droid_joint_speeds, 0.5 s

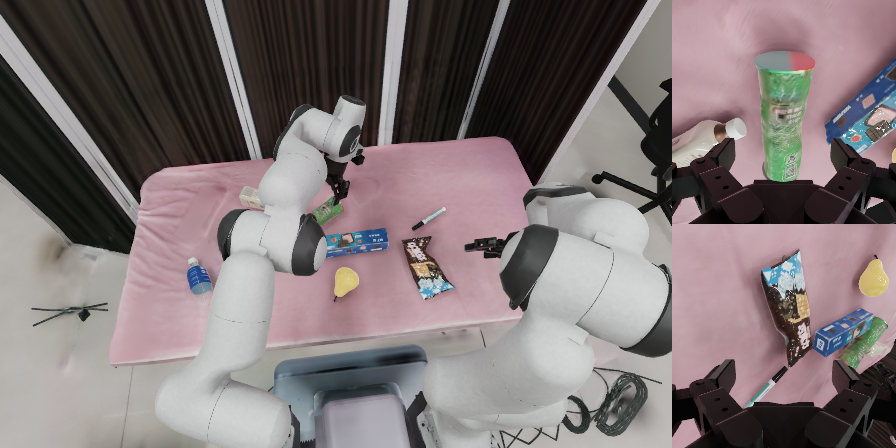R joints -12 -1 -25 -148 54 124 61, 398 -379 146, 33 61 -72, -6 78 63, 85. L joints -20 51 -4 -61 13 93 -19, 652 39 127, -24 29 -93, -79 -62 1, 85. Camera -140 29 1135, 56 -1 -83, -7 -100 -3

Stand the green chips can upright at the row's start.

[0.02, 0.00, -0.01, 0.00, -0.02, 0.00, 0.02, 0.00, 0.00, 0.00, 0.00, 0.00, 0.00, -0.01, 0.00, 0.00]
